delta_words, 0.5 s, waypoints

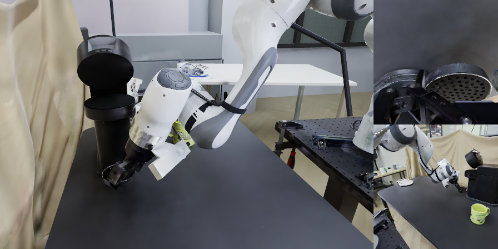R -168 420 602, -43 87 23, -48 0 -88, 83. Camera 460, 0 39 92, 100 0 0

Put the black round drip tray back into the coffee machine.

R left 1 down 2 near 3 tipnear 1 close 39
